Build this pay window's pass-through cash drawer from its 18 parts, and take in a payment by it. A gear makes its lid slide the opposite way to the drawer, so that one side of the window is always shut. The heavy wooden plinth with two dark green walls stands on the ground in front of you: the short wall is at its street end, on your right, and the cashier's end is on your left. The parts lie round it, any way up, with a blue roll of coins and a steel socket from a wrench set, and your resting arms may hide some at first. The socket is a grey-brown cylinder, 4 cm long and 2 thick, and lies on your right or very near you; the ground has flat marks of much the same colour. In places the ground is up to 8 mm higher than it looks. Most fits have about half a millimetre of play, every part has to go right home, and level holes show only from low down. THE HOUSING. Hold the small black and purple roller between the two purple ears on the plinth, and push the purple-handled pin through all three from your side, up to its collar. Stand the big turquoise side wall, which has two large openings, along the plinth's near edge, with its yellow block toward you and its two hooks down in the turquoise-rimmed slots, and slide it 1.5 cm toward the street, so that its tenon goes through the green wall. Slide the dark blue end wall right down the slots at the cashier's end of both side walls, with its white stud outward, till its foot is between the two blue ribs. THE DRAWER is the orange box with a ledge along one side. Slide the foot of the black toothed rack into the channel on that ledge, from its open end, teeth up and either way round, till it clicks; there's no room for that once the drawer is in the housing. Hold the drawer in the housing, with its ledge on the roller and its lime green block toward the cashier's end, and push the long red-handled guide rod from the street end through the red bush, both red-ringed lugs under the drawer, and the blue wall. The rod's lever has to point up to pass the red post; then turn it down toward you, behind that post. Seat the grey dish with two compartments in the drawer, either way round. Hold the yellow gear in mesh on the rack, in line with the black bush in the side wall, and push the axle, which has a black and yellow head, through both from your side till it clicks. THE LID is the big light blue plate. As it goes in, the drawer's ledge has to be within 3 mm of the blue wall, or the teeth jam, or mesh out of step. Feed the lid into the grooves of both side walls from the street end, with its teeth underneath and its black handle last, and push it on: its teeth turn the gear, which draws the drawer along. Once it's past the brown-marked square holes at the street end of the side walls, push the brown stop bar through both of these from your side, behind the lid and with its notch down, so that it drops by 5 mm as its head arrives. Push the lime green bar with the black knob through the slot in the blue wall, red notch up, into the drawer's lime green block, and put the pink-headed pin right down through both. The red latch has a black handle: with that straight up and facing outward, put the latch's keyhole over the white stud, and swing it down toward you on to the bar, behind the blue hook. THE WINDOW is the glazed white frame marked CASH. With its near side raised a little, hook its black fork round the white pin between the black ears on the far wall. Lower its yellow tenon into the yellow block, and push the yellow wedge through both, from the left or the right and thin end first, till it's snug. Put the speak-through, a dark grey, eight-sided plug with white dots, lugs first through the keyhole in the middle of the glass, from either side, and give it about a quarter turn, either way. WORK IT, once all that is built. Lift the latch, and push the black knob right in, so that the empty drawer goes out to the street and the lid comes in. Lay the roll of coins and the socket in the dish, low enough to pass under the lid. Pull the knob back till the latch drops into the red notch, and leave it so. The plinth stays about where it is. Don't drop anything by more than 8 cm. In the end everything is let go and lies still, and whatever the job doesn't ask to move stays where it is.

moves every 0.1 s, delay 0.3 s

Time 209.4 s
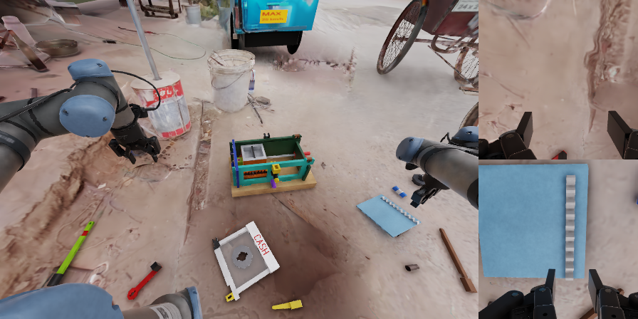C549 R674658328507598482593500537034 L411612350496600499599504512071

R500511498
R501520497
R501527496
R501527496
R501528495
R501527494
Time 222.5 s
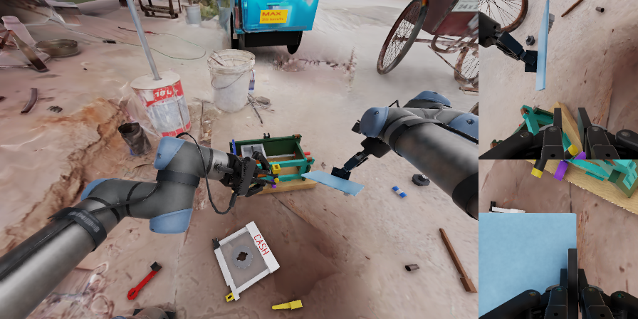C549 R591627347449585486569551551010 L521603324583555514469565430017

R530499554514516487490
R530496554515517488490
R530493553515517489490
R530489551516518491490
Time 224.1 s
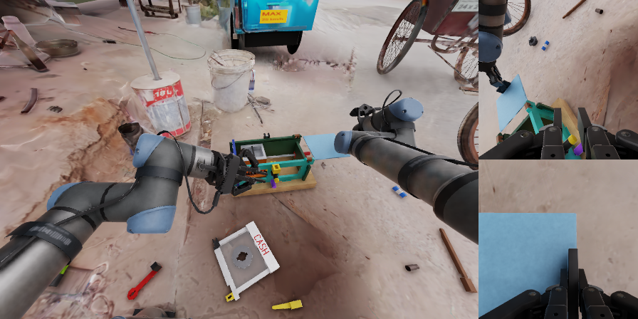C549 R619639401494586550599500512010 L515600323583554515470566431017

R494502498
R495502498
R498501499
R500498500
R500498500
R500498500
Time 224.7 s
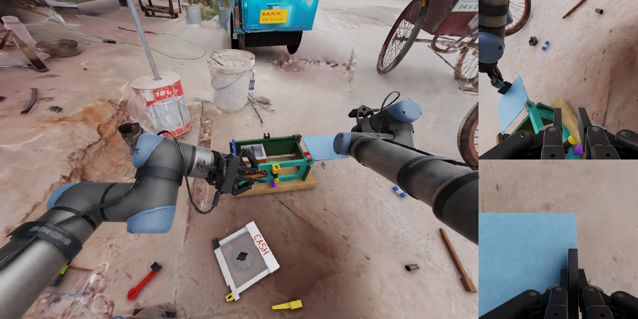C549 R618640401493587550599501513010 L515600323583554515470566431017

R500498500
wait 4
R499500500
R497500500
R496500499
R496499499
R496499499
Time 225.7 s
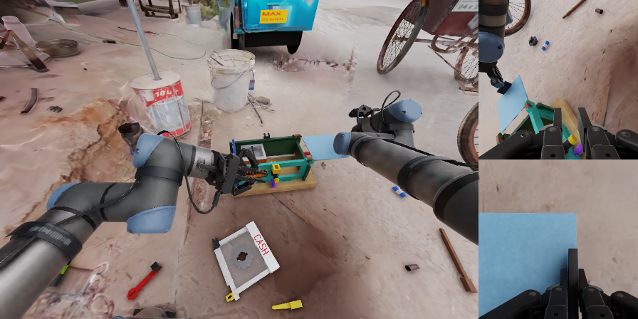C549 R618639401493586550599501513010 L515600323583554515470566431017

R496500500
R493501499
R491501499
R489500499
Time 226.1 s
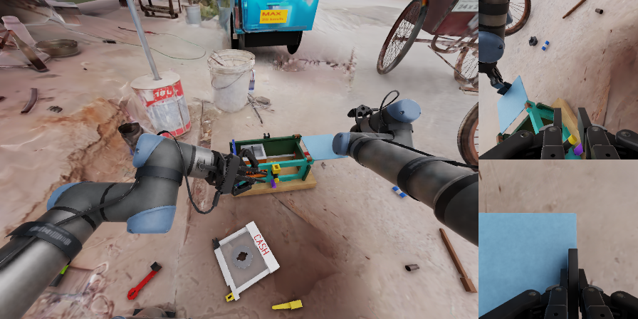C549 R616639400493586550599501513010 L515600323583554515470566431017

R493500500
R493500499
R492500499
R489500499
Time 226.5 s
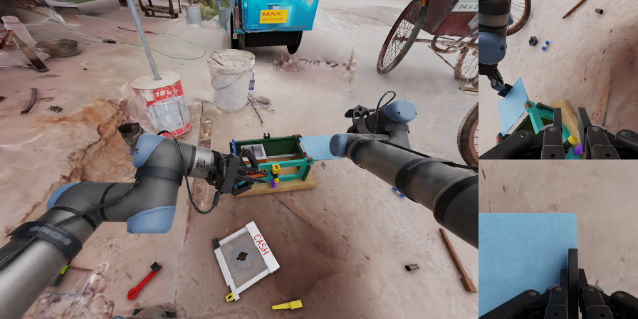C549 R613639400493586550599501512010 L515600323583554515470566431017

R489501499
R489501499
R493501499
R497500500
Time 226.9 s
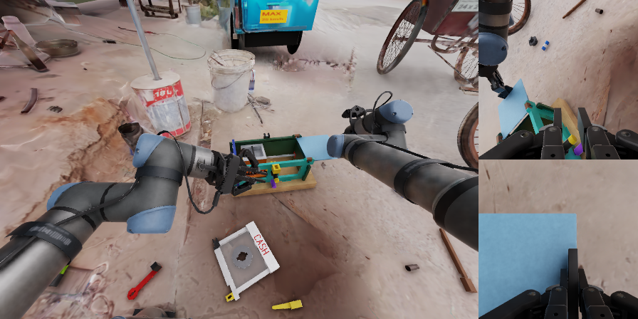C549 R610639400493586550599501513010 L515600323583554515470566431017

hold
hold
hold
R492500499
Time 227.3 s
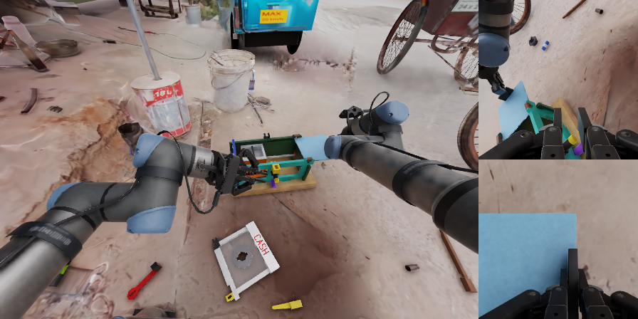C549 R608639399493586550599501513010 L515600323583554515470566431017

R485500499
R476500497
R473500497
R470500497
R470500497
R470500497
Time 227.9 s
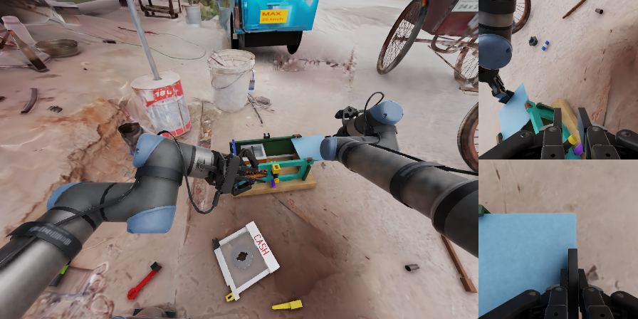C549 R602639399493586550599501512010 L515600323583554515470566431017

R470500496
R471500497
R471500497
R471500497
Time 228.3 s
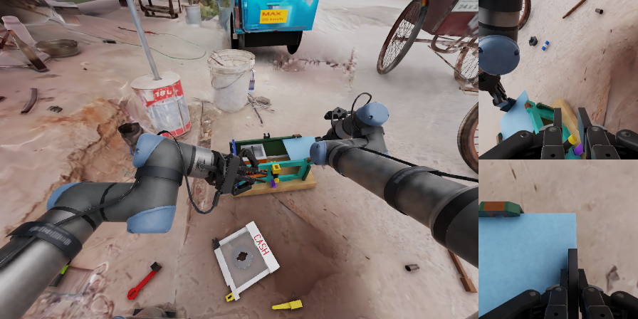C549 R591639398493586550599501513010 L515600323583554515470566431017

R470500496
R473500497
R477500497
R488500499
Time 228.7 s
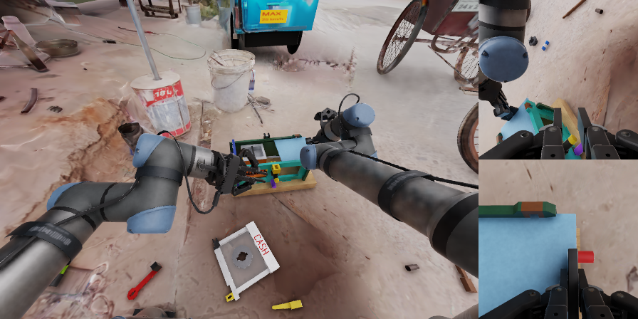C549 R580639396493586550599501512010 L515600323583554515470566431017

R495500499
hold
hold
R499500500
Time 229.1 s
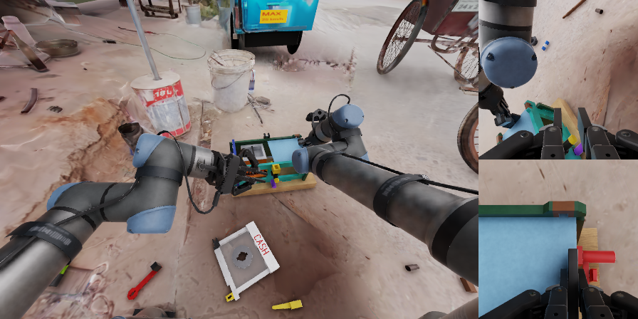C549 R573639395493586550599501513010 L515600323583554515470566431017

R497500500
R495500500
R494500499
R494500499
R494500499
R494500499
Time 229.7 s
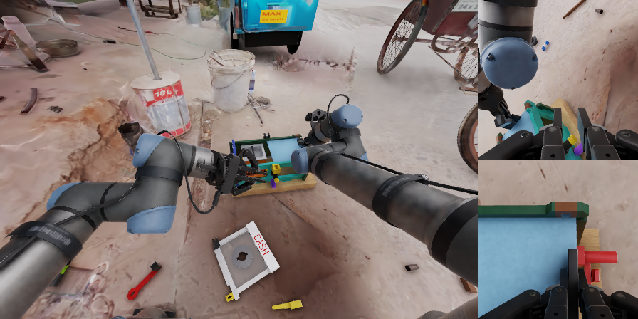C549 R572639395493586550599501512010 L515600323583554515470566431017

R493500499
R493500499
R493500499
R495500499
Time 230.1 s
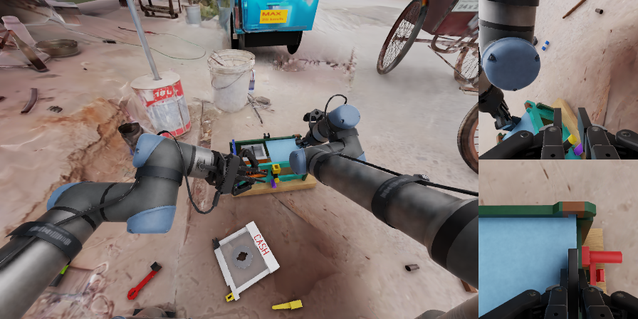C549 R570639395493586550599501512010 L515600323583554515470566431017

R495500499
R497500500
R498500500
hold
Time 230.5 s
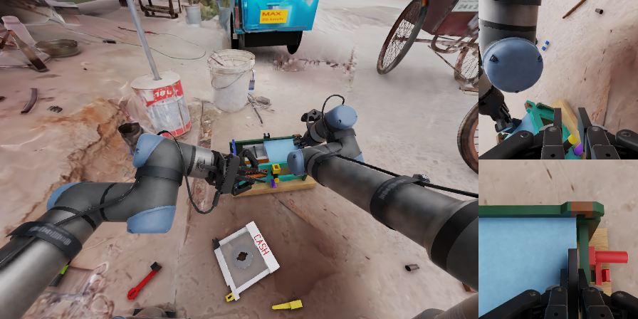C549 R568639395493586550599501512010 L515600323583554515470566431017

hold
R500500500499499500514
R500500500499499500513
R500500500500499500513
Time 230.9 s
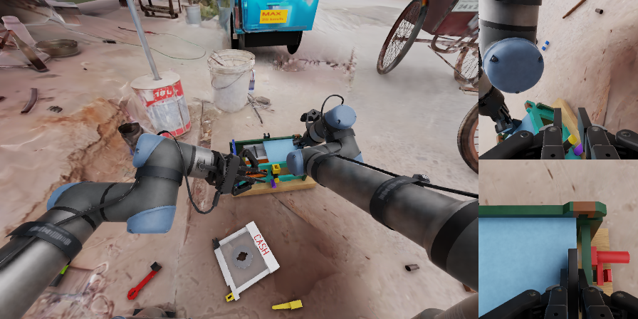C549 R567639395493586550599501512010 L515600323583554515470566431017

R500501500500500500506
hold
hold
hold
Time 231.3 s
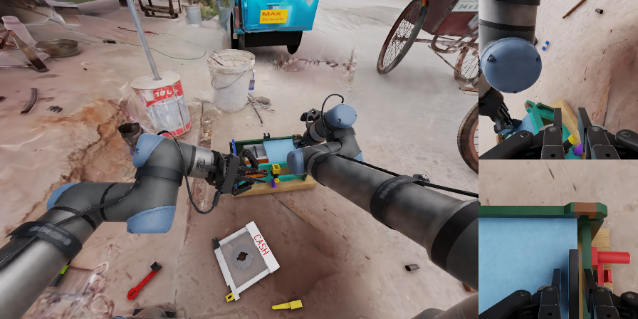C549 R567639395492587550599501513024 L515600323583554515470566431017

hold
R501481489
R503462478
R526455477501501500514
R549465485500502499514
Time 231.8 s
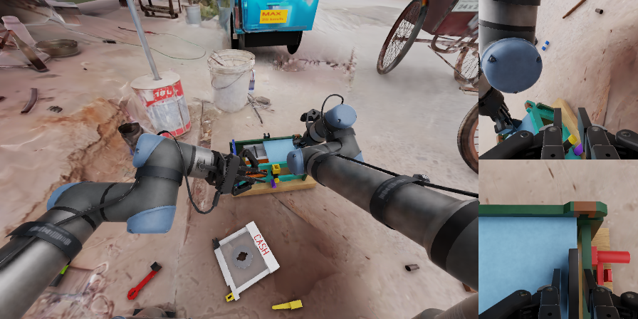C549 R567639394492587549599501513023 L515600323583554515470566431017

R571479492500502499514
R574483495499501498500
R577488493
R577487491500501498500
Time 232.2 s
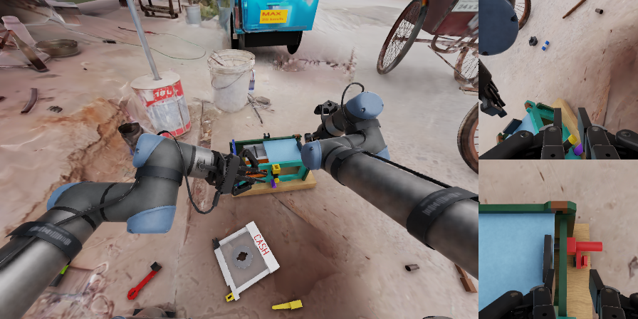C549 R579626388494587549599501512036 L515600323583554515470566431017

R577492484499502499500
R575496481498503498500
R571507472496504498500
R567516466495505497500
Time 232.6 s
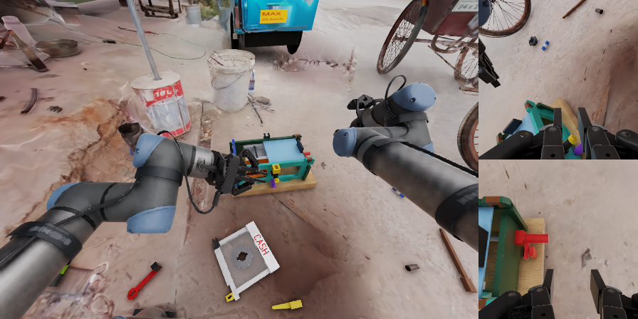C549 R607621385496587549599499511037 L515600323583554515470566431017

R563524458494506498500
R561525456493506498500
R558526452492507498500
R555525450492506498500
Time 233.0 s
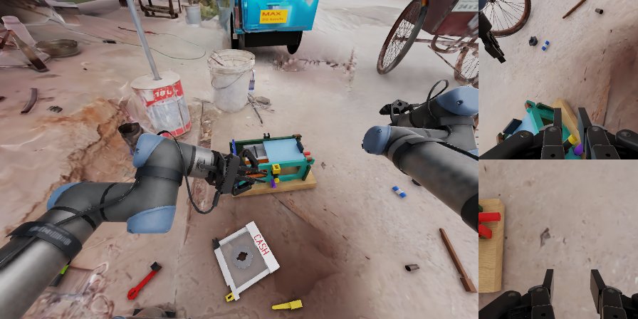C549 R633624375501590545600496505037 L515600323583554515470566431017

R552526445492506499500
R550525443493506499500
R547525441492506500500
R544524439492506500500
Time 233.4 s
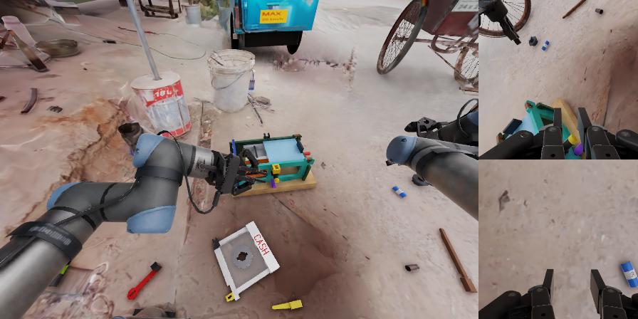C549 R654633358506593535600494498037 L515600323583554515470566431017

R541524436492506501500
R538525434492506501500
R534524433492506501500
R531523431492506502500
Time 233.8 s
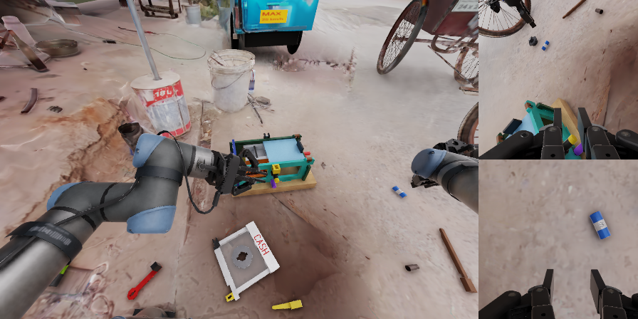C549 R672642336509596525599493491037 L515600323583554515470566431017

R526524428493506503500
R523522427493506503500
R518523426493506503500
R516521426492506504500
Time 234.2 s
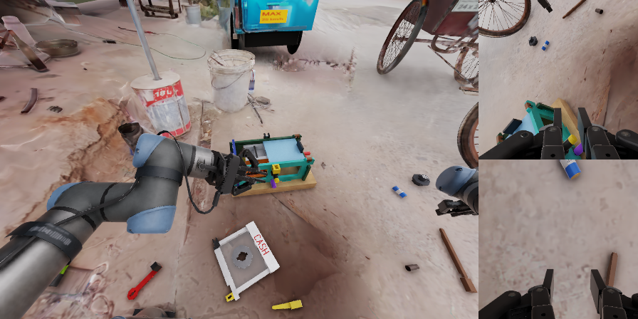C549 R684651312508599515599494484037 L515600323583554515470566431017

R510520427493506505500
R507520429494505505500
R502517443495504504500
R501512456496503503500
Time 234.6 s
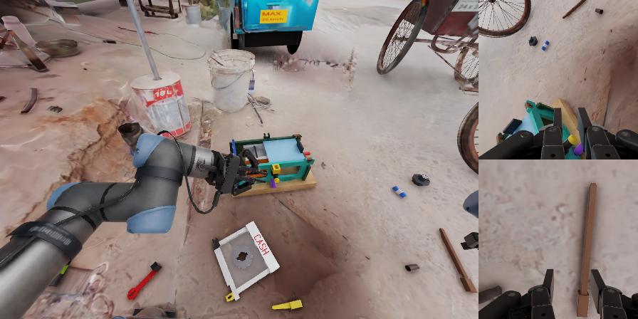C549 R691659285504600505597497477037 L515600323583554515470566431017

R499506478498502501500
R499503490
hold
hold
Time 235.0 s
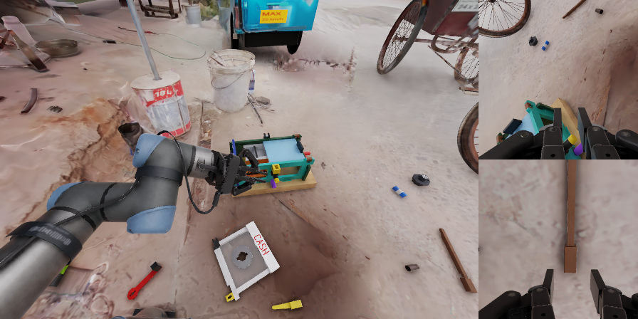C549 R693665264499600499596500472037 L515600323583554515470566431017

hold
R499508499
R499517499
R499525499
R499526499499500501500
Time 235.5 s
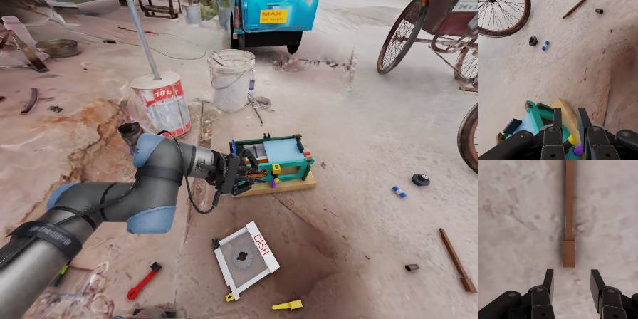C549 R693665264500600499596500472037 L515600323583554515470566431017

R499526499
R499527500
R500524500
R500521500
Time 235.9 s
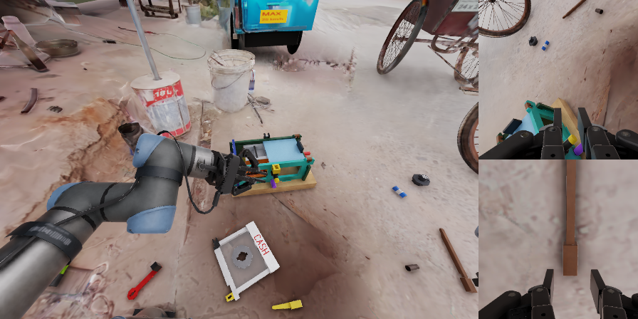C549 R692673264500600499596500472037 L515600323583554515470566431017

R500515499
R499512499
R500507499
R500504499
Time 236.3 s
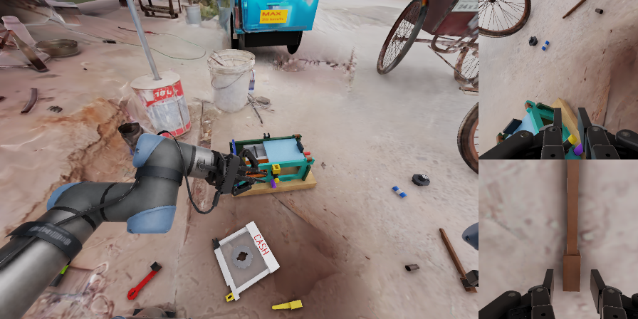C549 R692681264499600498596500472037 L515600323583554515470566431017

R500502499500500500462
R500501500500500500462
R500501500500500500463
R500501500500500500477
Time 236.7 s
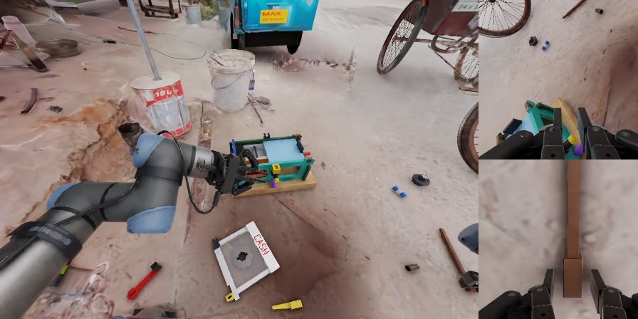C549 R692684264499600498596500472037 L515600323583554515470566431017

R500501500500500500481
R500501500500500500481
R499479500500500500481 L507498523507506501500
R499458500 L515496545513512503500
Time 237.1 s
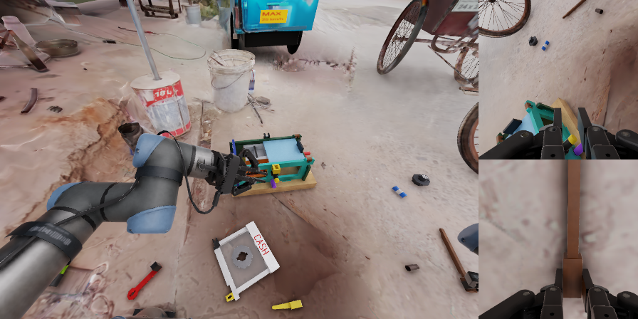C549 R692684264500600499596500472019 L515600323583554515470566431017

R484450519499498500490 L523500566518517504500
R468461537498496501490 L525506568519517505500
R452471549497494501490 L528515568519518504500
R448475547497494501490 L530520565518518504500
R443477544497494500490 L533528562517517504500
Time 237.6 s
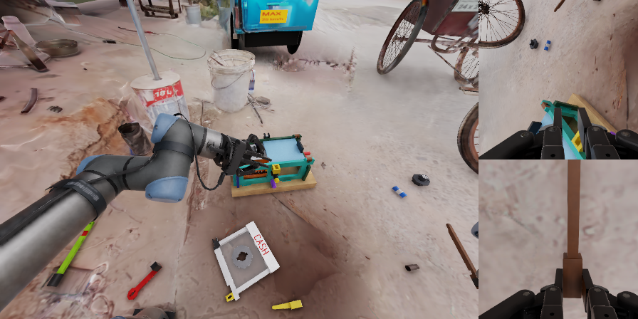C549 R689671267499600497596500473019 L521600340583555511458574448017

R441477540497494500490 L534532560517517503500
R438477534497493499490 L535539555517516503500
R436478531496492499490 L535542552517516502500
R434479528497492499490 L531539541514513502500
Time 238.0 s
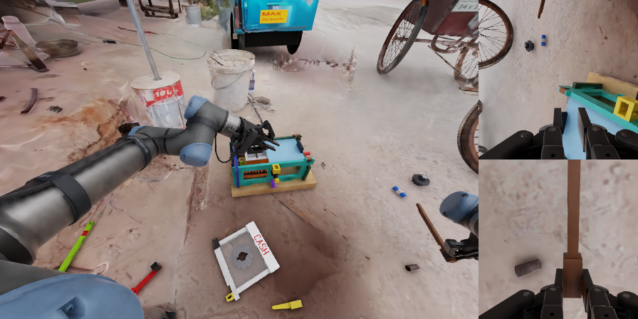C549 R669662284498600493598500480019 L532607364582557505445581477017

R434480528498493499490 L526534533511512501500
R435484532501493499490 L514519516506506501500
R437487538503494499490 L505509507502503501500
R436489538504494500490
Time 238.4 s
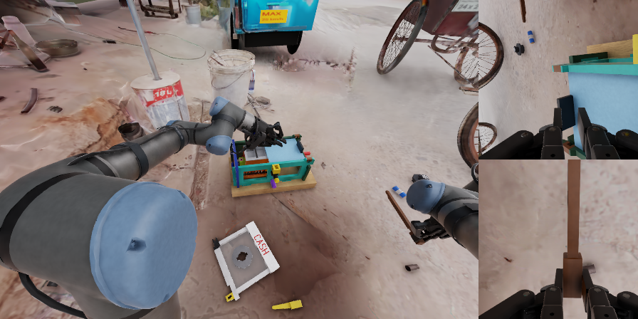C549 R645654295500599489599499490019 L544621382581558501442581504017

R435489536504494500490
R432489530504493501490
R430489526504493501490
R428488520504493502490
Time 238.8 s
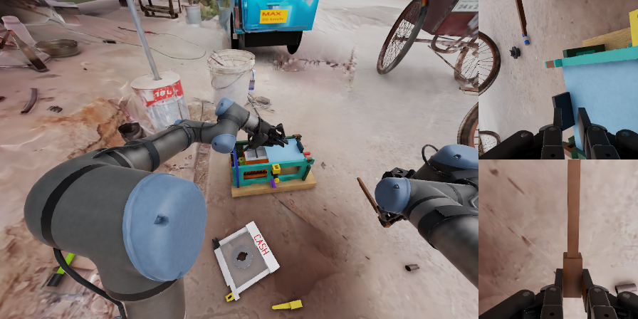C549 R622649308502600492600498498019 L546625384581559500441580509017

R427489516504494502490
R438491509504495502490
R448493505503496502490
R473496501501497501490
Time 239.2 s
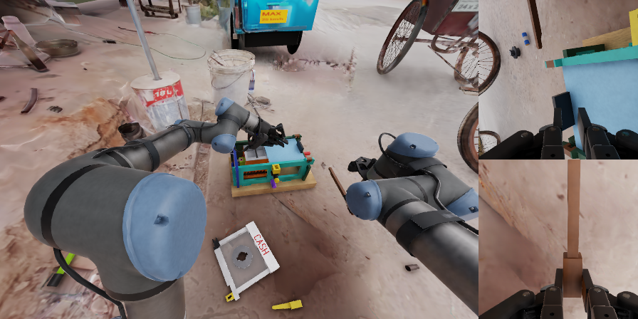C549 R596645317501600497600499507019 L546625385581559500441580509017

R488498501
hold
hold
hold
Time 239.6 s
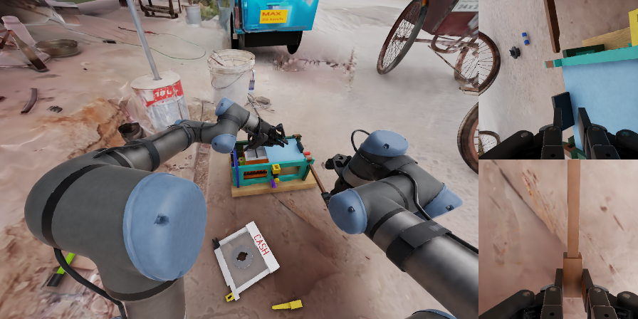C549 R579643319499600500599501512019 L546625385580559500441580509017

hold
R499499503
R499498506
R499498506
R500499503
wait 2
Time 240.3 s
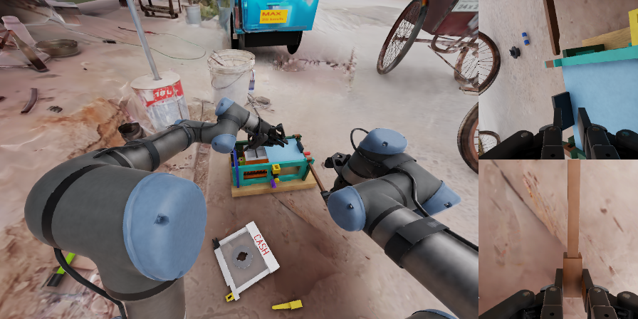C549 R579642320499600500599501512019 L546625385580559500441580509017

hold
R500500501
R500500503
R500500504
R500500505
R499500504
R499500505
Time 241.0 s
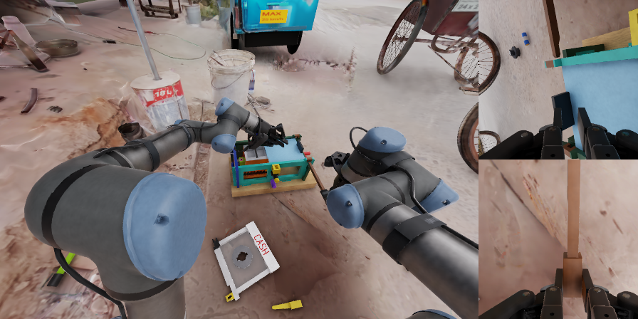C549 R579642321499600499599501512019 L546625385580559500441580509017

R499499507
R499499510
R499499508
R499499508
